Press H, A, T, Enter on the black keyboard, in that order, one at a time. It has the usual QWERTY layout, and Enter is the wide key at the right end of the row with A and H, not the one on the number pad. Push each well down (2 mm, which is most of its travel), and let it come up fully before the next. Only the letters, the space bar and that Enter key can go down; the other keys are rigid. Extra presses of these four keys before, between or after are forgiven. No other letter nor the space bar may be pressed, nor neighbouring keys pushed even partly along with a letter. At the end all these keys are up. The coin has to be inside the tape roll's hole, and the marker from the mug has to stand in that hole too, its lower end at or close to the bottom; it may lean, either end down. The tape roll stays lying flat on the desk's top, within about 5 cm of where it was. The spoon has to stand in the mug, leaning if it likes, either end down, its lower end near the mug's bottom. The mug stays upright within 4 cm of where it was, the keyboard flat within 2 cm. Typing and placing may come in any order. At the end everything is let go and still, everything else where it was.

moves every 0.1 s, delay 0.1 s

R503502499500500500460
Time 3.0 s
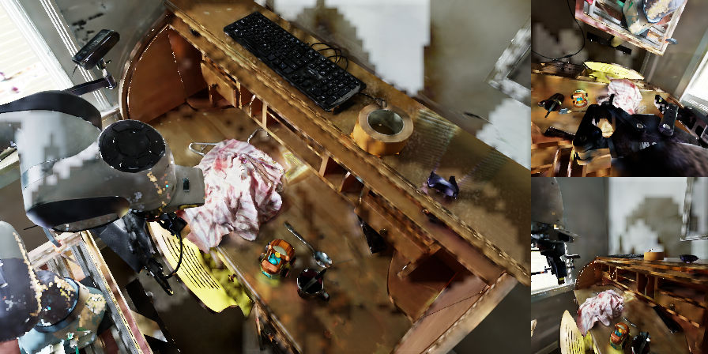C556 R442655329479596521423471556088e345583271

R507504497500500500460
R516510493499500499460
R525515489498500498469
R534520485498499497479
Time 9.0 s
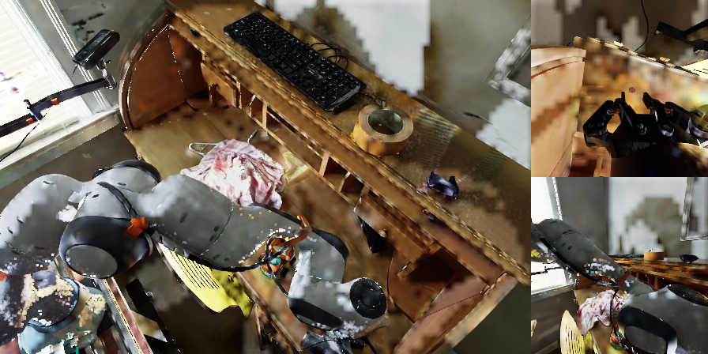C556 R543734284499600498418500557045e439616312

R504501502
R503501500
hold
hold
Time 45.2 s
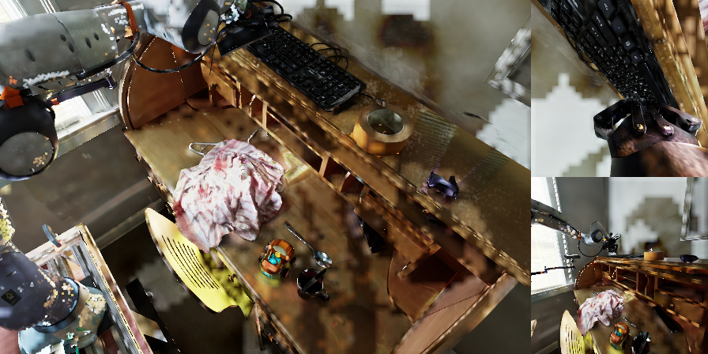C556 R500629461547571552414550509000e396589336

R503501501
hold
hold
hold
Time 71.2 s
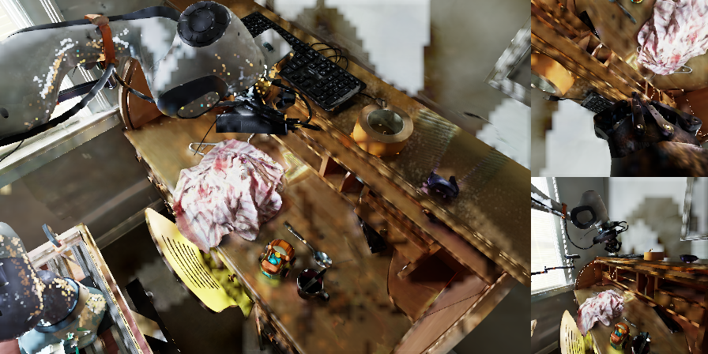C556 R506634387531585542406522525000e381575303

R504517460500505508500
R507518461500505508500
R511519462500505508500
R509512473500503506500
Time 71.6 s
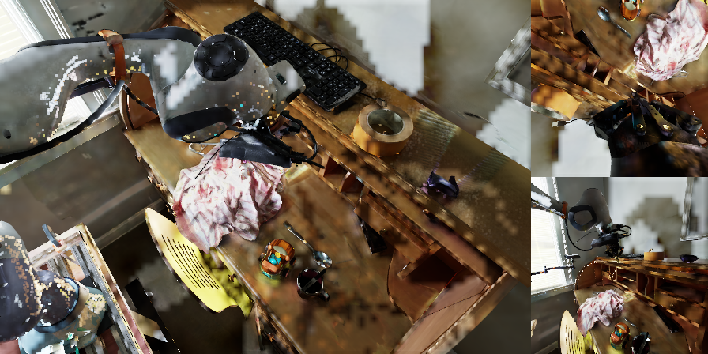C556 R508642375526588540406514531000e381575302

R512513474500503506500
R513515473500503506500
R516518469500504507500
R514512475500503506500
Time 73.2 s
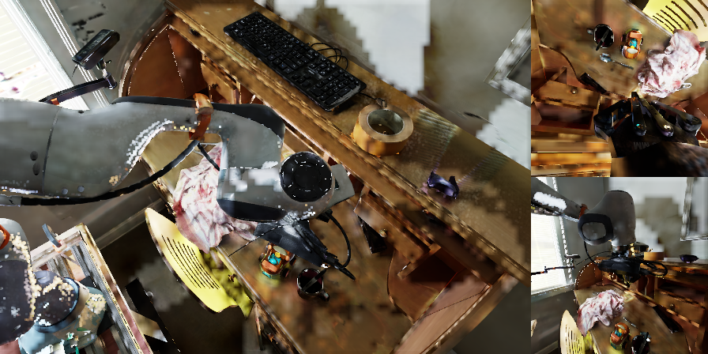C556 R521670341510593536410493544000e399580306

R520511475499503506500
R520512474499503506500
R522515470499504507500
R520510475499503505500
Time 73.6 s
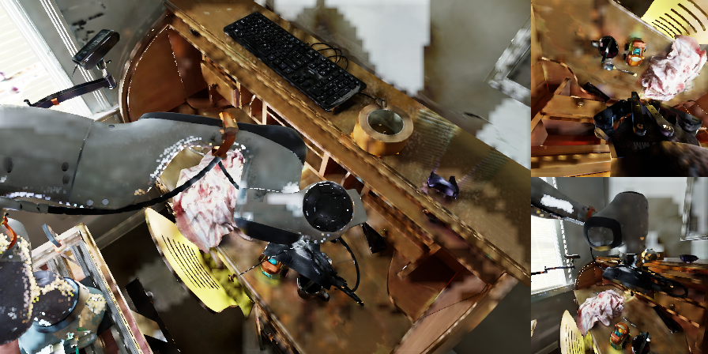C556 R525677333506593535413488547000e406584308

R521512475499503506500
R521513474499503506500
R523516470499504507500
R520510476499503505500
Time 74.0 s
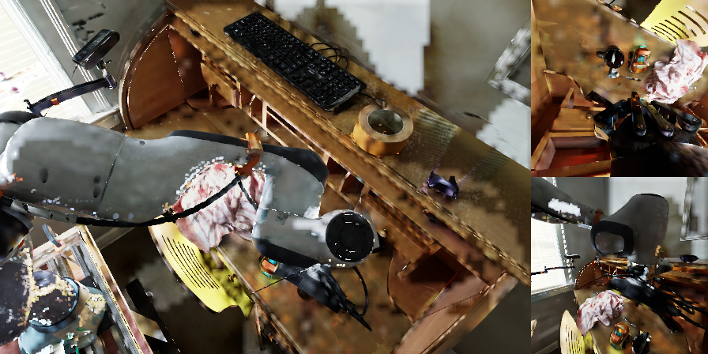C556 R529684325501594535415483550000e413588308

R519513478499502505500
R518514482499502505500
R517514484499502505500
R515510486499502504500
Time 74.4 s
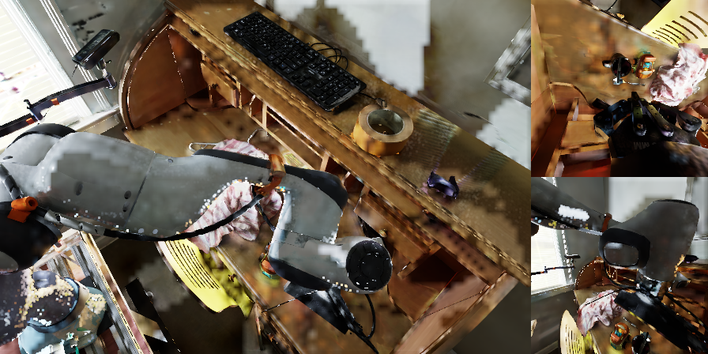C556 R532691318498594535418478553000e420593308

R514508489499501503500
R512505492499501502500
R511503495
R510501496499501502500
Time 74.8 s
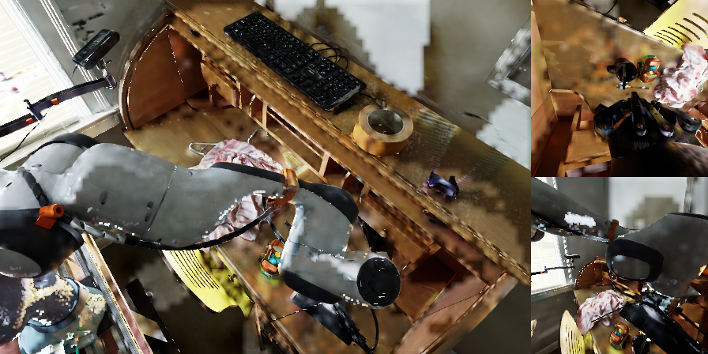C556 R535697314496594534420476554000e425597308

R509500497
R508497497
R507496499
R506497501
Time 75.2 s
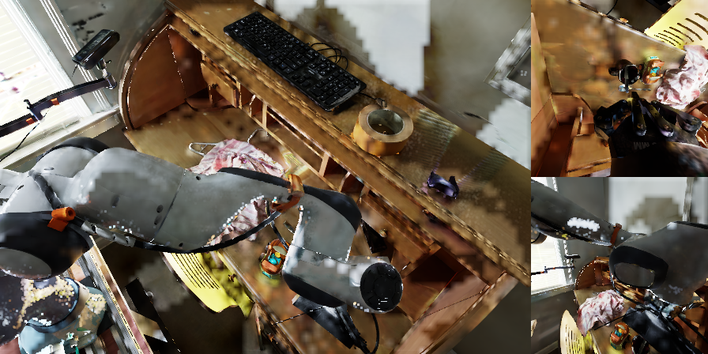C556 R536700313495594534420476555000e427599308

R506497502
R506496502
R507494501
R507492501
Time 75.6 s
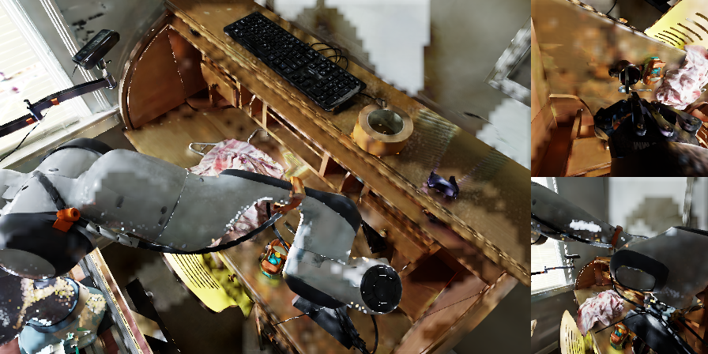C556 R535702313494594534420475555000e427600308

R507491501
R507490501
R507490501
R506492501
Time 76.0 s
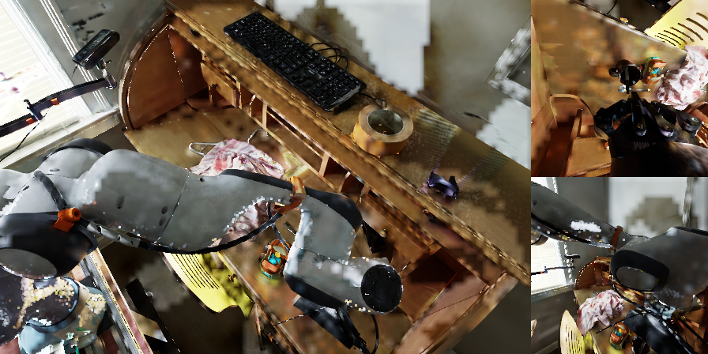C556 R536702313494594534420475555000e428600308

R503495500
R501498499
hold
R499501498
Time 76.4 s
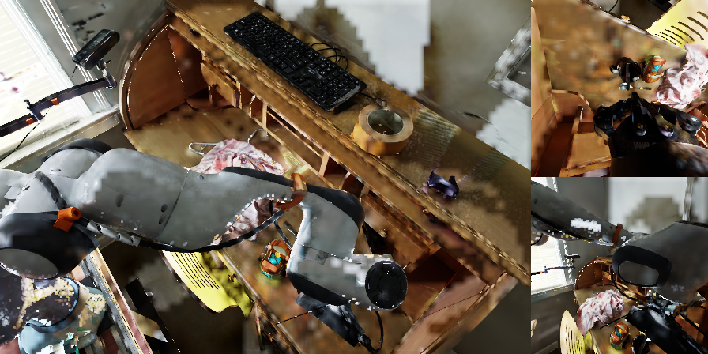C556 R537700314495594534420476554000e428600308

hold
hold
hold
hold
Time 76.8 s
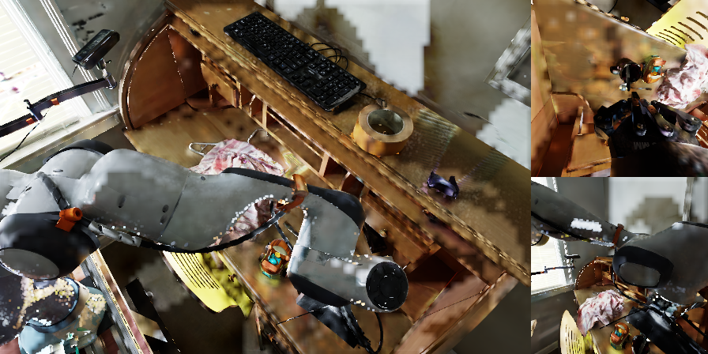C556 R537700314494594534420475555000e428601308

R499503501499499501536
R500506502499498501536
R501513504499497500533
R502520506499495500524
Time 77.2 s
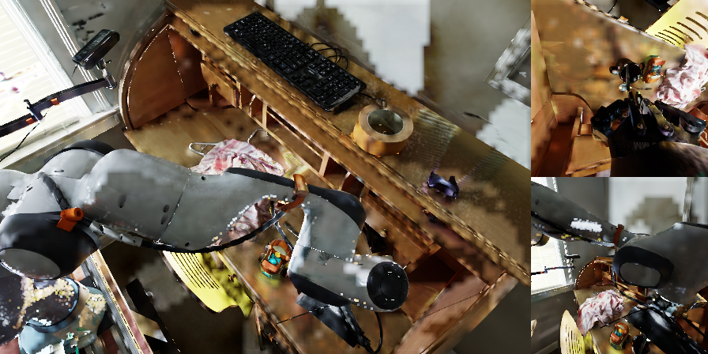C556 R537701314494594534420475555017e429601308

R502525508499494500515
R504527509500492499506
R504528509500492498500
R505526509500494497500
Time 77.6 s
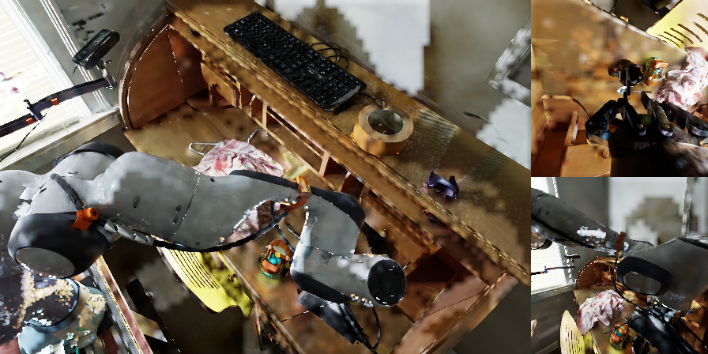C556 R536707316490594533419473553036e431604309

R505520507500495497500
R505517506501496496500
R505514506501497496500
R505512506501498496500
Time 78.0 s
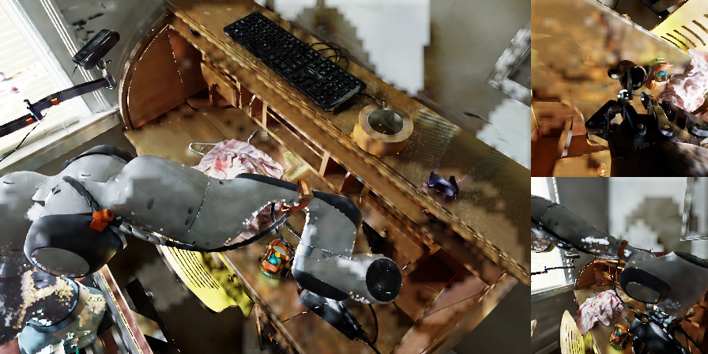C556 R536713317489594532418473550036e433607310

R504512507502498496500
R503511507502498496500
R503511506502498497500
R502511506502498497500
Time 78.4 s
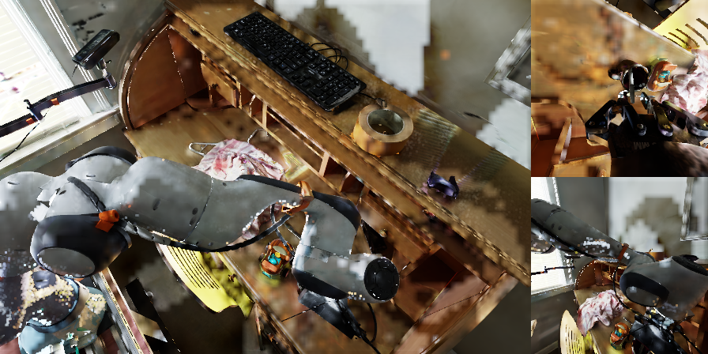C556 R537716318489594532418473550036e434608311

R502510506502498496500
R503508505502498496500
R503505505501498496500
R502504504501498496500
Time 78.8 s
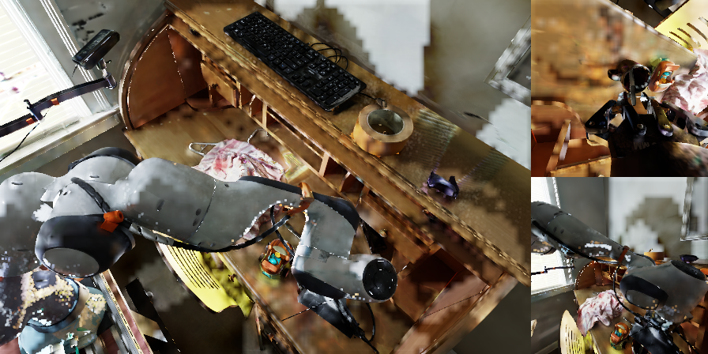C556 R537718319489594532418473550036e434609311

R502503504502498496500
R501502503502498497500
R501503503502498497500
R500502502501498497500
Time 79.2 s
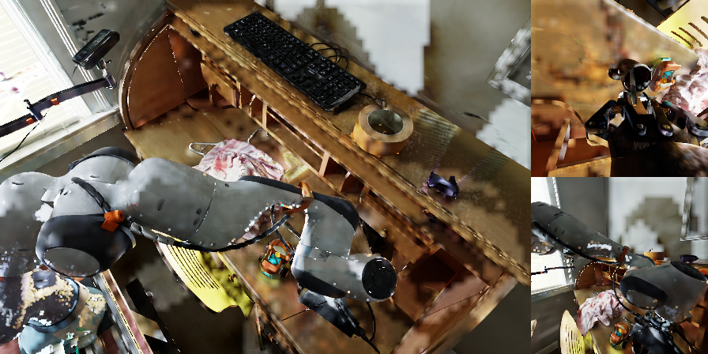C556 R537718319490594532417474550036e434609311

R499502502
hold
R498498501
R499496500
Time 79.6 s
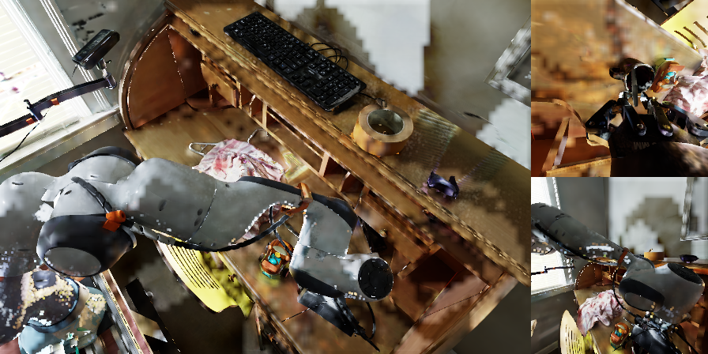C556 R537720320491594532416476548036e434609312

R499495500
R499496500
R498497500
R498498500
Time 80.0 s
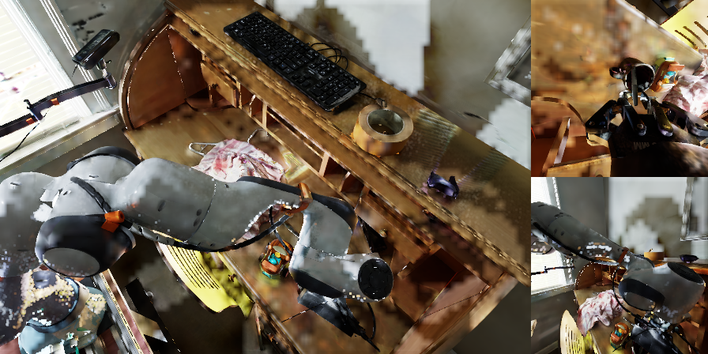C556 R538719320491594532416476548036e434609311

hold
hold
hold
hold
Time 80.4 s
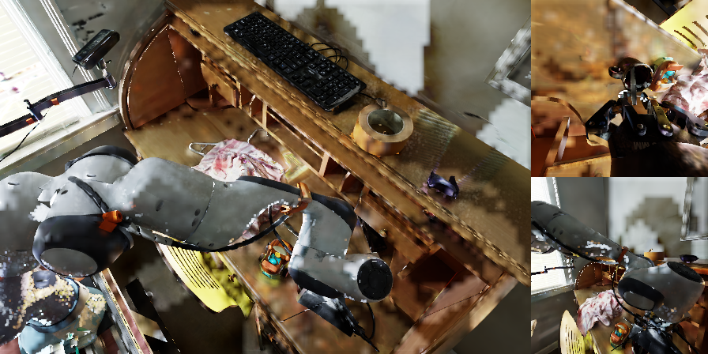C556 R537719320491594533416476548036e434608311

hold
R500500500500500501464
R500500500500500501464
R500500500500500501467
R500500500500500501477
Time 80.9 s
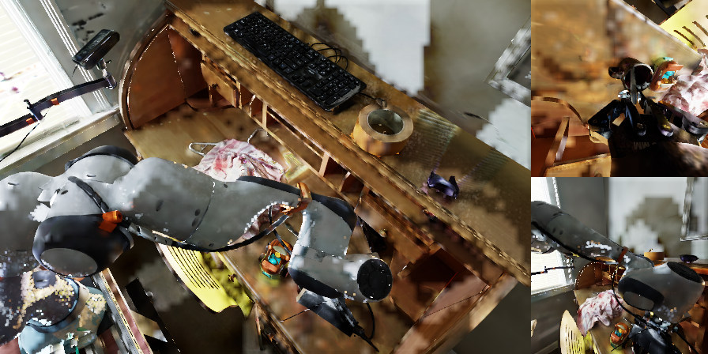C556 R537719320491594533416476548019e434608311

R500500500500500501486
R500500500500500501488
R500500500500500500488
R501500500500500500488
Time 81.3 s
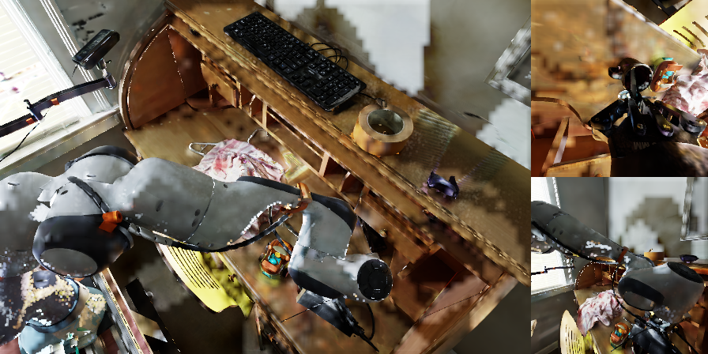C556 R537719320491594533416475548012e434608311

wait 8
R501497500
R501494500
R503485501
R504477502
R506464503
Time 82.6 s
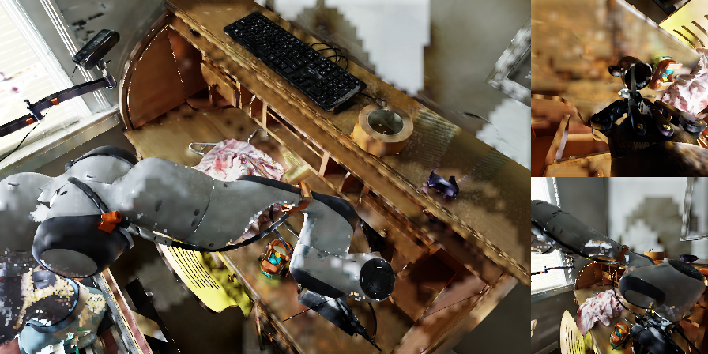C556 R538717321491594533416475547012e434608311

R506454503
R506444503498500499490
R505438504497499498490
R501436505496496496490
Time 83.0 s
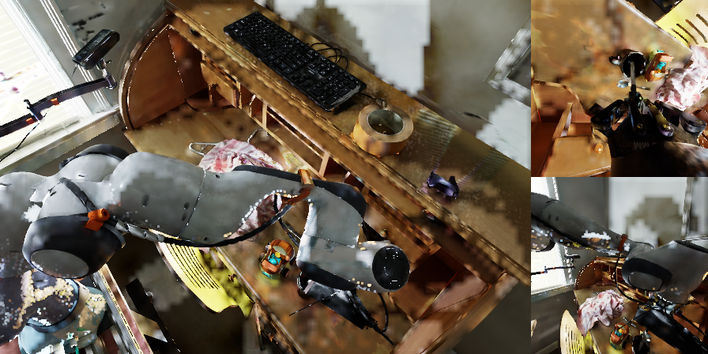C556 R541704322492594534414476546012e432605310

R498436506496494494490
R494437508495490491490
R490438510494487488490
R486439511493483486490
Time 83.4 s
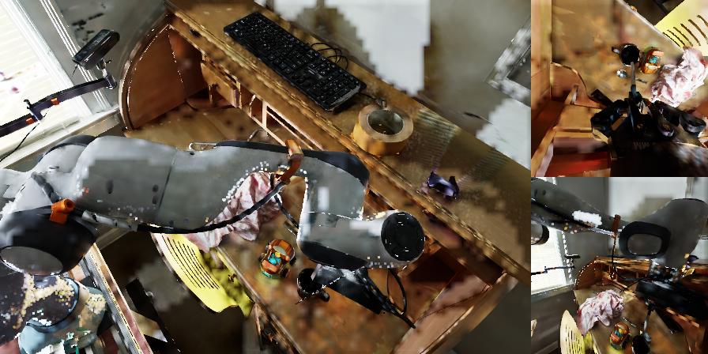C556 R542684325497595531410484540012e426599309

R482441511493481484490
R481443510493480483490
R481444510493480482490
R480444510494479481490
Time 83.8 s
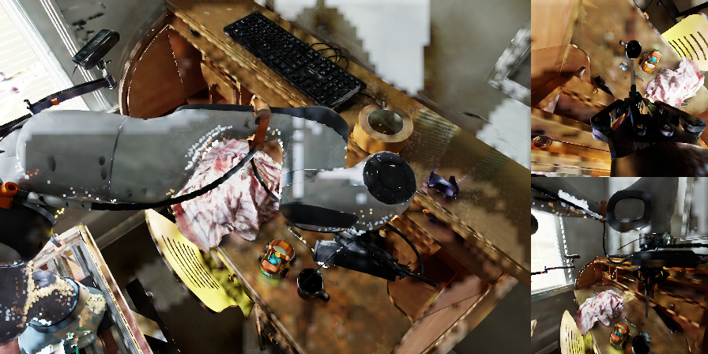C556 R540664329506597525403501523012e416590309

R481444510494479481490
R480445510494479481490
R481445511494479481490
R481445513494479481490
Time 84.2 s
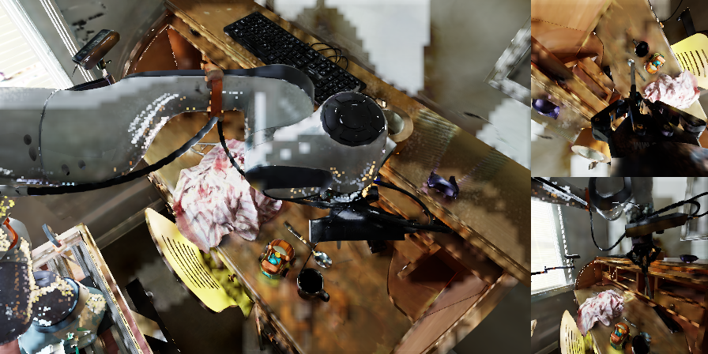C556 R537645332519596521402520502012e404583307

R482445514494479482490
R483445514494478482490
R484446513494478481490
R486449516495479482490
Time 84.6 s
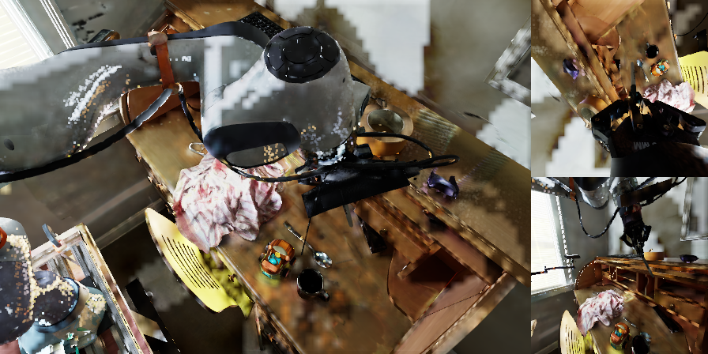C556 R533625336532592521409536480012e394578304

R488452519495481483490
R493460527496483485490
R499467535496485487490
R506478541497489490490
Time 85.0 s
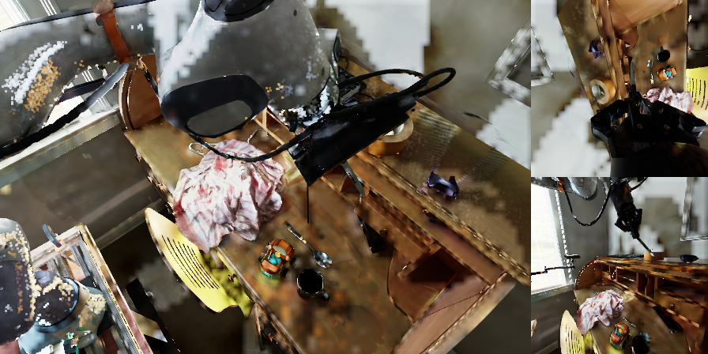C556 R529609342542587524421549462012e387576302

R513486545497492493490
R517491541498495495490
R523496542498497496490
R526500544498499497490
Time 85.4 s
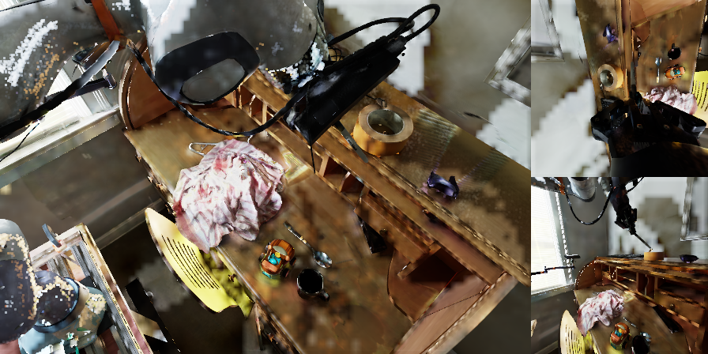C556 R529603354545585527428553455012e388577304

R528501547
R524502538
R523501538
R521501536
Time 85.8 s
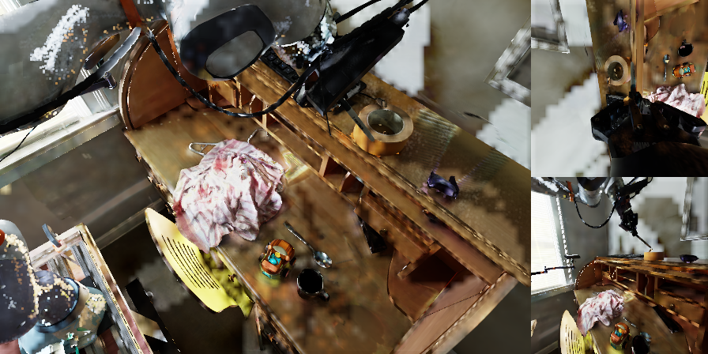C556 R534603366546584527430553452012e394579309

R519500535
R517500530
R515501527
R514501523
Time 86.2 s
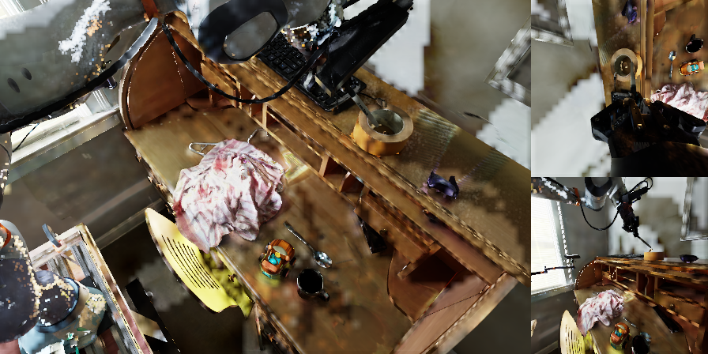C556 R537602374547584527430554453012e400582314

R512502521
R511502519
R509502517
R508502515
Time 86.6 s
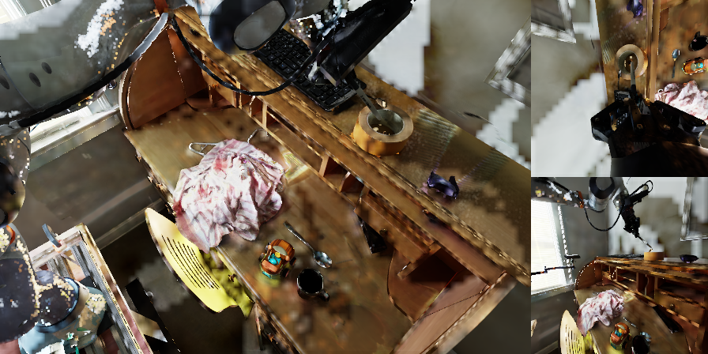C556 R539602379547584526430554453012e403584317

R507502514
R507503515
R507503515
R506503513
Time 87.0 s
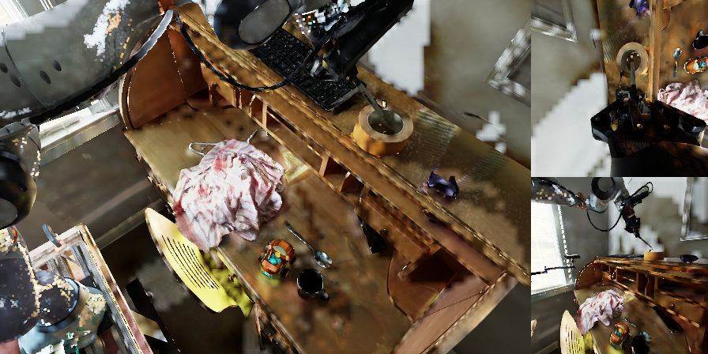C556 R540602381547584526430554453012e406586318

R505503511
R504503509
R503503507
R503504507
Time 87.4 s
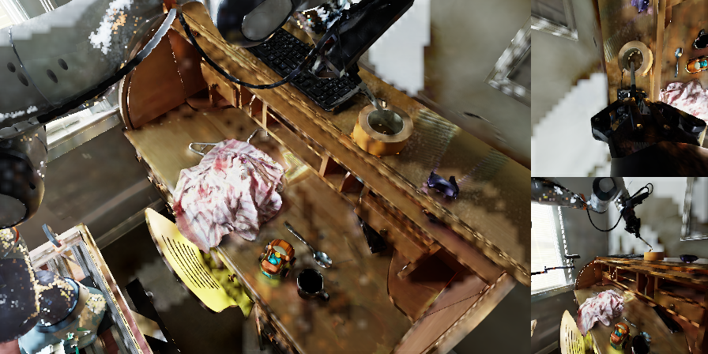C556 R541602383547584526430554453012e407587319

R503504506
R502503504
R502501501
hold
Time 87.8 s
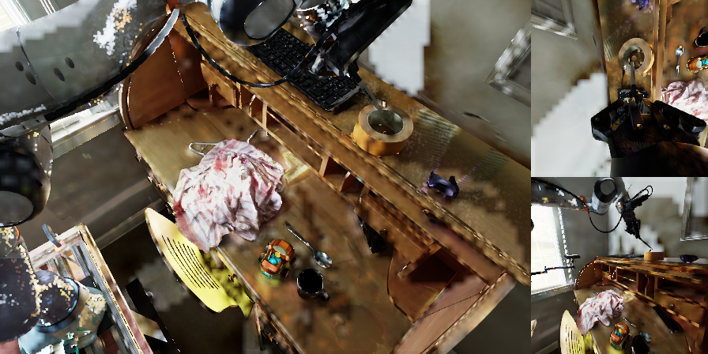C556 R542603385547584526429553453012e408588320

R500499497
R500499498
hold
hold
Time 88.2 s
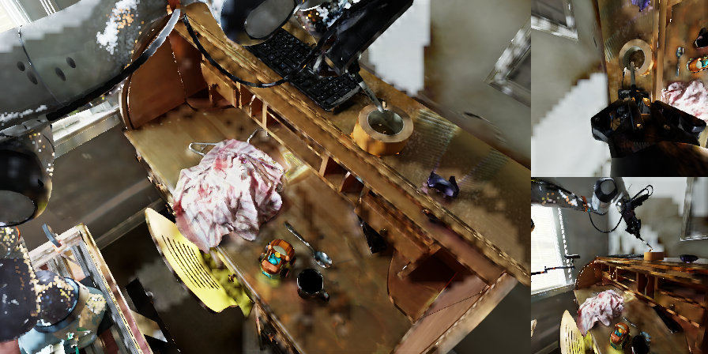C556 R542602384547584525429554454012e408588321

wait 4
R501504499
R504509498
R508517496
R512524495
R516528495
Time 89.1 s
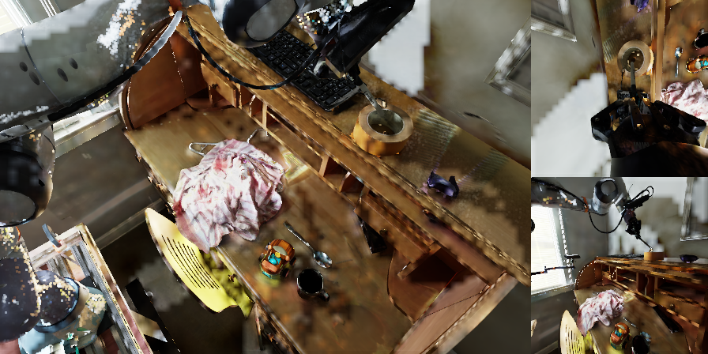C556 R543605384547585524429552454012e408588321

R518528495
R514521496
R512517497502498499490
R510513498502497498490
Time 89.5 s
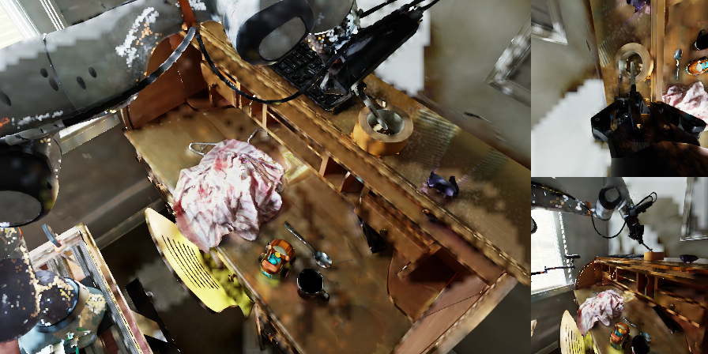C556 R547612382547586522427552455012e410589321

R509512499502497498490
R509511499502497498490
R508510499502497499490
R508509499502497499490
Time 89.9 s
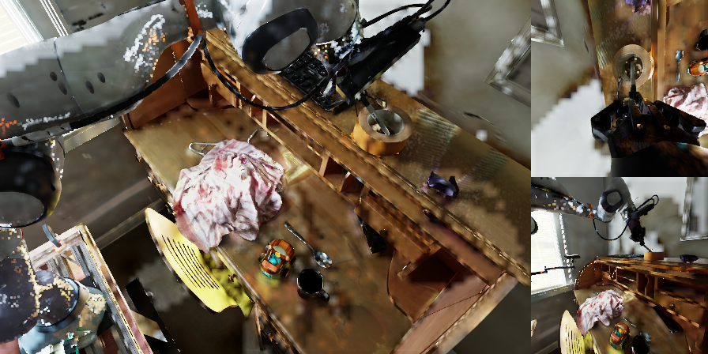C556 R549616381547586522427552455012e411590321

R508509499502497498490
R508509500502497498490
R507508500502497498490
R505505501502497498490
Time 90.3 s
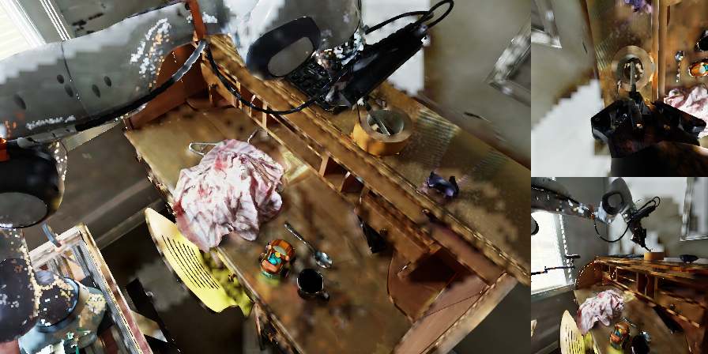C556 R550618381547586522427552455012e411590321

R504503501502497498490
R503502501502497498490
R503501501502497499490
R502501501502497499490
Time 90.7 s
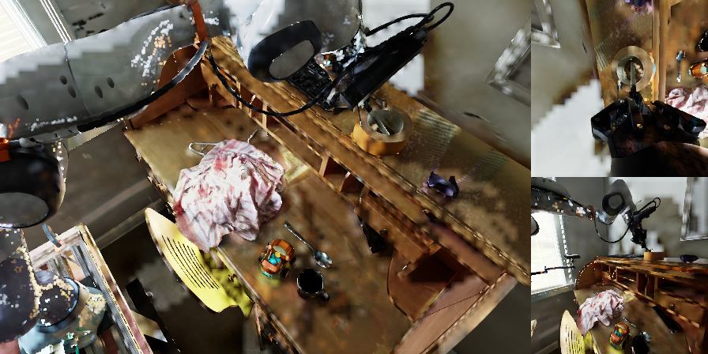C556 R551619381547585523427552455012e412590322

R502501500502497499490
hold
hold
R498500501
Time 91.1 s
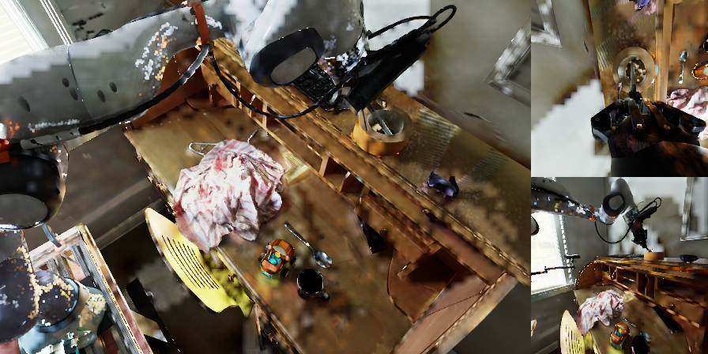C556 R552619380547584525429553454012e412590321

R497499502
R497499501
R497499500
R498498499
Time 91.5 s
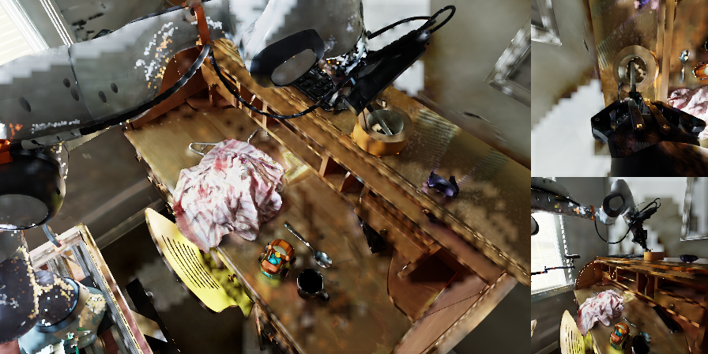C556 R552620381547584526429554454012e412590321

R498499499
R498499499
R498500499500500500525
R499500499500500500525
